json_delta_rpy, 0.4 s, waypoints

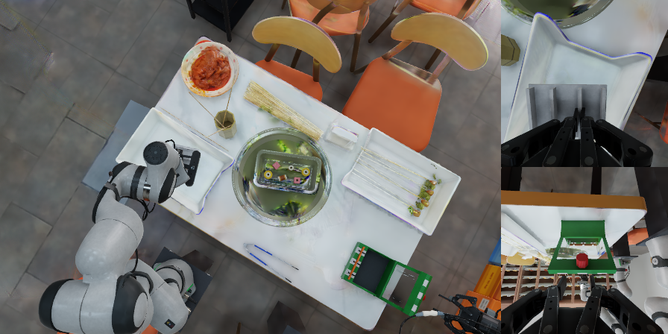R 434 -534 208, -7 90 -42, -100 -7 0, 45. L 364 470 123, 0 0 -100, -95 -32 0, 7. Camera 352 144 1475, 12 8 -99, 52 -85 0

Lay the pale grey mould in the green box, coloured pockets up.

{"right": {"position": {"x": -0.1, "y": -0.1, "z": 0.2}}, "left": {"position": {"x": 3.2, "y": -20.6, "z": 8.1}, "rotation": {"roll": -3.2, "pitch": 1.1, "yaw": 0.0}, "grip": 0.04}}
